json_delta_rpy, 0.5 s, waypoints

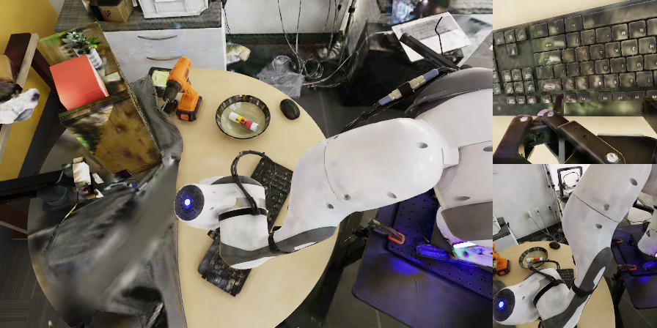R 571 243 66, -12 -27 -95, 17 94 -29, 85. Camera 431 450 915, 21 -41 -89, -89 -45 0

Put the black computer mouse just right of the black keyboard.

{"arm": {"position": {"x": 4.6, "y": -225.4, "z": 21.6}, "rotation": {"roll": 7.4, "pitch": -3.7, "yaw": -11.2}}}
